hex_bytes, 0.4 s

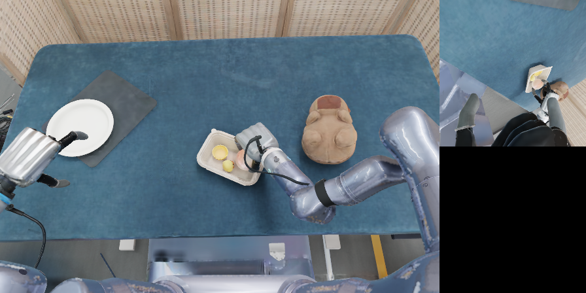R 61 794 361, -28 96 -11, -38 -1 92, 61, tips -6 85 130, -19 137 149, -23 84 87, -35 87 69, -52 89 61. L -342 627 286, 62 78 11, 36 -41 84, 95, tips 34 74 136, 42 159 140, 41 86 80, 48 89 59, 62 90 47. Camera 844, -2 89 45, 100 2 0

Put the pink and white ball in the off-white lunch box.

7F97F680B8117F17FC4927FD7F380C8038138018008008008008008008008008008008008008008008000018017F4806800800800800800800800800800800800800
